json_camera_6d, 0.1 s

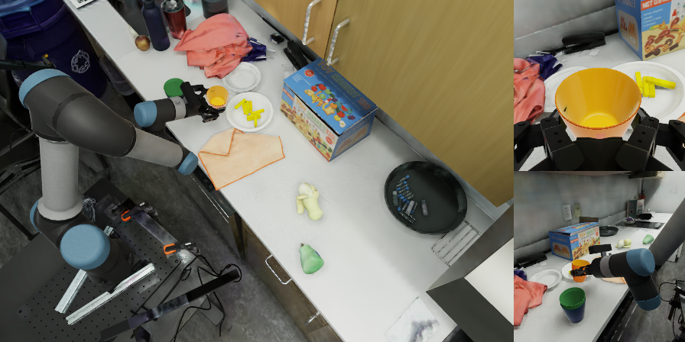R -141 -254 1297, 73 -27 63, 47 87 -16, 67. Camera 1120, 0 -45 -89
{"arm": {"position": [-0.141, -0.254, 1.297], "rotation": [0.503, -0.408, -0.762, 0.466, 0.871, -0.159], "gripper": 0.067}}

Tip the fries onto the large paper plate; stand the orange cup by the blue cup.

{"arm": {"position": [-0.212, -0.215, 1.286], "rotation": [0.400, -0.603, -0.690, 0.547, 0.761, -0.349], "gripper": 0.028}}
